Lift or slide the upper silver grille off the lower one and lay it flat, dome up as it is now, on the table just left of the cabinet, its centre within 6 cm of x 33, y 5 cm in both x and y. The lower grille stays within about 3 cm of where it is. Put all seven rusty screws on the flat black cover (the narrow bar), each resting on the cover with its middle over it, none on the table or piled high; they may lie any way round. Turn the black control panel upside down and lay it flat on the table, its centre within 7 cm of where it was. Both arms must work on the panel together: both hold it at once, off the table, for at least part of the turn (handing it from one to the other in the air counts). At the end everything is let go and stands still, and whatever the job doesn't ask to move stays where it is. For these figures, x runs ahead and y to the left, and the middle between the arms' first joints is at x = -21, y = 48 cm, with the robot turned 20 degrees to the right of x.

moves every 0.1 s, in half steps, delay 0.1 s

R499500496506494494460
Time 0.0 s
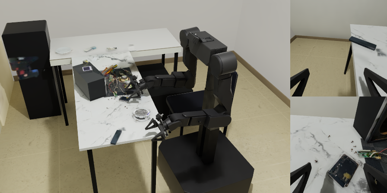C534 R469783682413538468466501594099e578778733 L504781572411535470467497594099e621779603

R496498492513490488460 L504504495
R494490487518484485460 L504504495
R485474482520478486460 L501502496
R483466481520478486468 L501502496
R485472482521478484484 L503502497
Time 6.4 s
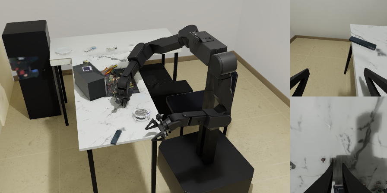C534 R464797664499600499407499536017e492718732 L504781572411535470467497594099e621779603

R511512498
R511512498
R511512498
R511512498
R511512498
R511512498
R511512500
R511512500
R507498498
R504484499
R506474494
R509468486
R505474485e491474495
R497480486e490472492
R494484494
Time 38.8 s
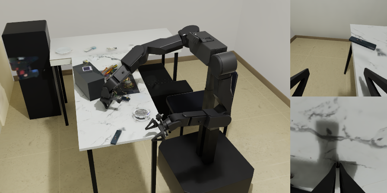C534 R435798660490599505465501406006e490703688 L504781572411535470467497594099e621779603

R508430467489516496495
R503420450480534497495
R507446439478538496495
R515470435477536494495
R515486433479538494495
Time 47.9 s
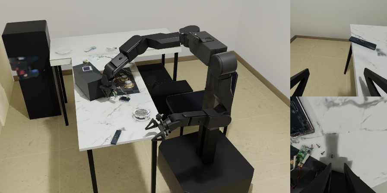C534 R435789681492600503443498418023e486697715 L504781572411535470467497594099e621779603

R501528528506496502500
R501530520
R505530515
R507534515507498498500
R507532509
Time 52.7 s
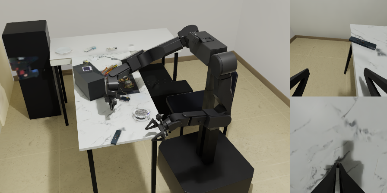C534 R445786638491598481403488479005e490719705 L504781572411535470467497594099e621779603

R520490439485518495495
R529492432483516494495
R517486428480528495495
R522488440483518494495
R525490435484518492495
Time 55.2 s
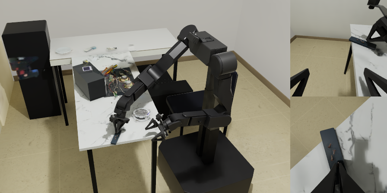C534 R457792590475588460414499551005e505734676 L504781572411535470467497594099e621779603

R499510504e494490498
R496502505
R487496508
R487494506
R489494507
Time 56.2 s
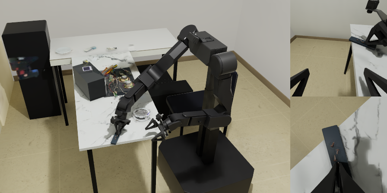C534 R458795589477589460414500550005e505733676 L504781572411535470467497594099e621779603

R494498504
R499502504
R499502504
R499502504
R499502504
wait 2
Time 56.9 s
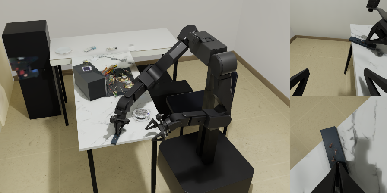C534 R457794590476588460414500551005e505733676 L504781572411535470467497594099e621779603

hold
hold
R503502499500500500525
R502502501500500500525
R502502501500498500520
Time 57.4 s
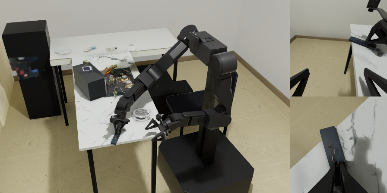C534 R457794590476588460414500551018e504733676 L504781572411535470467497594099e621779603

hold
hold
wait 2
R500476506
R498452512503498499500
R490450533503490499500
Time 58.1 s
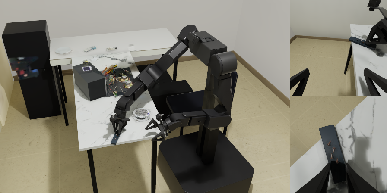C534 R457792592477589462414500550029e504733678 L504781572411535470467497594099e621779603

R488462551506484500500
R479468565508486501500
R480476567506486500500
R484480562506484500500
R484484562508484501500
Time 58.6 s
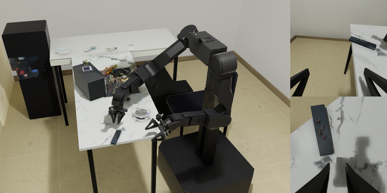C534 R455787607484593466408499540029e499733692 L504781572411535470467497594099e621779603

R483488566510484501500
R482486568510482501500
R480484567510484501500
R478484567510484501500
R480486567511484500500
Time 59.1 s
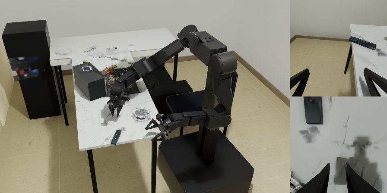C534 R452788625491596474403497525029e495730704 L504781572411535470467497594099e621779603

R479486569511484500500
R477488570510484501500
R476490572510486501500
R479490571513486500500
R479490571513486500500
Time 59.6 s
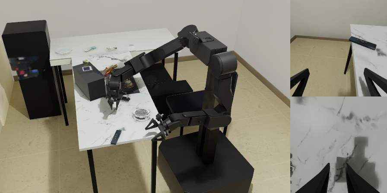C534 R449787643496598482400497509029e493726714 L504781572411535470467497594099e621779603

R476492572511486500500
R475494576511488500500
R474494580513488498500
R477494577513486498500e490462522
R474494573511488500500
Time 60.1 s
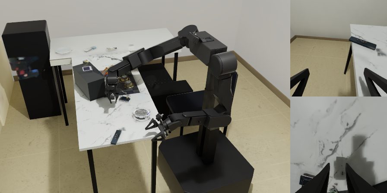C534 R446787661500600492400499493029e491721721 L504781572411535470467497594099e621779603

R476510566510490501500
R478524556510494501500
R486530546513494500500
R486520533510496501500
R489516513
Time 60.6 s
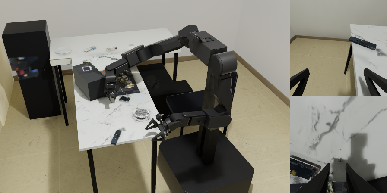C534 R443792674502600499401502484029e490717723 L504781572411535470467497594099e621779603

R490516499
R493510495
R498510489
R500512481
R500510483
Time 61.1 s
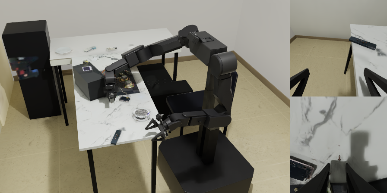C534 R442795677501600500401501485029e490717723 L504781572411535470467497594099e621779603

R502510484
R501514485
R501516485
R504518484
R504512484
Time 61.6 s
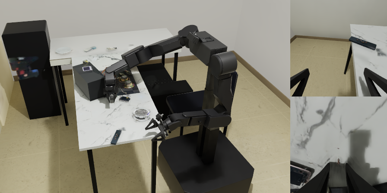C534 R441798677501600499401501485029e490717721 L504781572411535470467497594099e621779603

R504506484
R503504486
R503504486
R503504486
R503504486
R503504486
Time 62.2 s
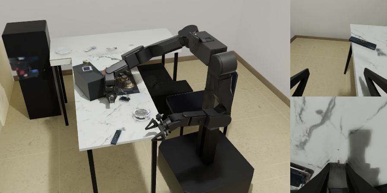C534 R441798677501600500401501484029e490717720 L504781572411535470467497594099e621779603

R503504486
R503502486
R503502486
R503502486
R504500489
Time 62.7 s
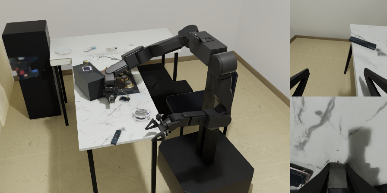C534 R441798677500600501401500484029e490717719 L504781572411535470467497594099e621779603

R504500489
R504502495
hold
R499500508
R499502508
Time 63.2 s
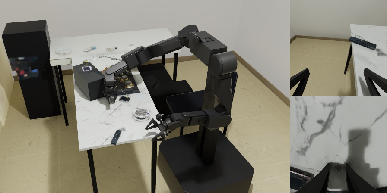C534 R442798674500600500401500483029e490717718 L504781572411535470467497594099e621779603

R499502508
R499500508
R499500508
R500502506
R501502504
R500502506
R499500508
R499498510
R499500510
R499502508
R500502506
R500502506
R500502506
R500502506
R500502506
R500502506
R500502506
R500502506
R500502506
R501502504
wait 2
R499502502500500500471
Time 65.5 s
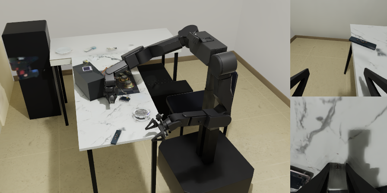C534 R441798675500600500401500483029e490717719 L504781572411535470467497594099e621779603

R499502502500500500471
R502500501500500500484
hold
hold
hold
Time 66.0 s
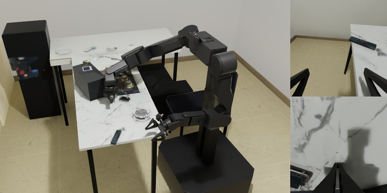C534 R441798676499600501401499484005e490717720 L504781572411535470467497594099e621779603

R502476494
R502450494
R504428455487508502496
R502412411479516505496
R511438387478512507496
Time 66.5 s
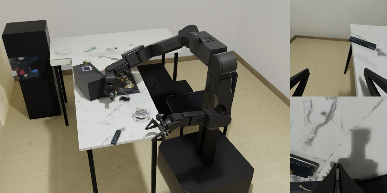C534 R442791675501600501400501490005e491718723 L504781572411535470467497594099e621779603

R518468390479508505496
R526486392480510501496
R530486381478510501496
R525480377478508503496
R524476381480510503496
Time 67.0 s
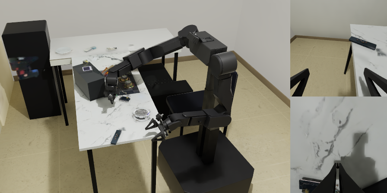C534 R445788658496599491400496506005e492722721 L504781572411535470467497594099e621779603

R521478387480512503496
R525478388480510503496
R525480390482510502496
R516480419486502503496
R516478419486504503496
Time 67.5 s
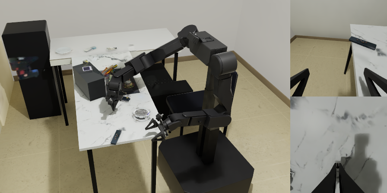C534 R449788638493598480402496519005e493727713 L504781572411535470467497594099e621779603

R511480417485512505496e503504456
R521480395483512505496e506508443
R530480386484508503496
R532482386483508505496
R526486397486512503496
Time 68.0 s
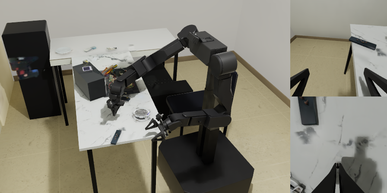C534 R451787622486595472406496533005e495730704 L504781572411535470467497594099e621779603

R516484431489506502496
R512482430489506502496
R508482424486514503496
R520484403484514503496
R527482418489504500496
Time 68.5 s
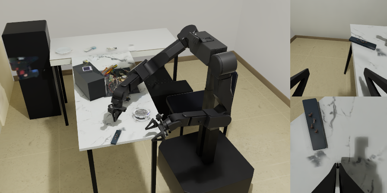C534 R453787608480592466410497544005e498732694 L504781572411535470467497594099e621779603

R521494435491504501496
R504502448490510503496
R506512453494510500496
R517506447494504500496
R514496448493504502496
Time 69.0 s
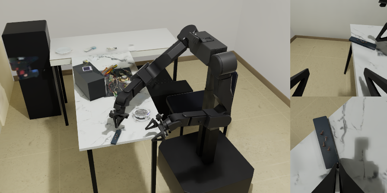C534 R456790597477590462413499549005e501733685 L504781572411535470467497594099e621779603

R506490464494502500496
R504494476
R502496482
R506498479
R509500476
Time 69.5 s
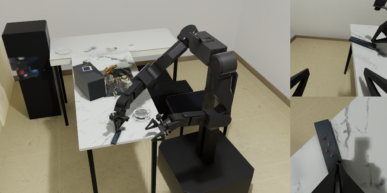C534 R456793595476589461414499552005e502734682 L504781572411535470467497594099e621779603

R509496474
R509494474
R509492474
R509492476
R508492477
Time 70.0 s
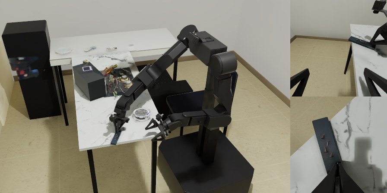C534 R456795594476589460414500552005e503734681 L504781572411535470467497594099e621779603

R507492479
R507490481
R507490481
R507490481
R506492483
